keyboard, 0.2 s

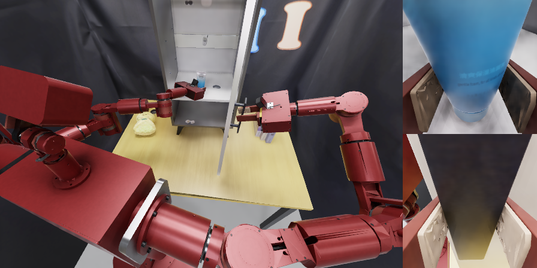R 136 370 400, -89 37 25, 26 0 96, 30. L 1 530 789, 58 35 74, 79 -1 -62, 38. Base. Head 0 46. Camera 903, 0 76 65, 100 -1 0

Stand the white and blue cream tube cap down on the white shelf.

R> x30 L> f3 s1 x11
